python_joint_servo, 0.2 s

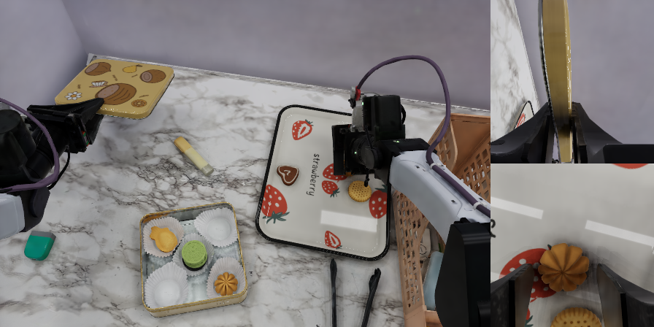R joints 16 134 104 -20 1 0, 549 -143 27, 61 17 -78, 27 -96 0, 57. L joints 15 94 45 38 15 -88, 471 358 190, 98 1 -20, 20 1 98, 12. Camera 49 -7 752, 53 10 -84, 19 -98 0
right.servo_j([0.282, 2.346, 1.814, -0.352, 0.016, 0.000])
right.gripper.move(0.057)
left.servo_j([0.270, 1.638, 0.782, 0.659, 0.258, -1.541])
left.gripper.move(0.012)

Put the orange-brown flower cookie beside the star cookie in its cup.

right.servo_j([0.283, 2.360, 1.811, -0.335, 0.010, -0.006])
left.gripper.move(0.000)
